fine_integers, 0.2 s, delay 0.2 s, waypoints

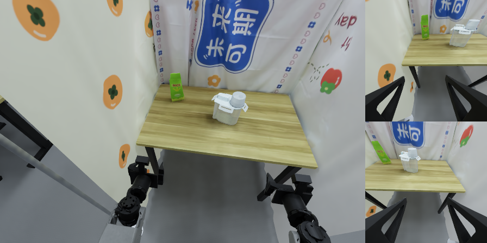R 451 -244 216, 94 0 -33, 0 -100 2, 89. L 441 256 194, 93 1 -37, 1 -100 -1, 89. Base. Head 10 49. Camera 152 68 815, 65 12 -75, 16 -99 -2
45083,-24399,21646,25512,245,18075,8885,44095,25638,19402,-25858,4,-17535,8879,0,0,0,1785,8639

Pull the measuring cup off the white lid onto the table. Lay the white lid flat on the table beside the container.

45093,-24397,21641,25512,244,18076,8885,44109,25641,19382,-25845,10,-17563,8879,1444,-233,-385,1785,8683
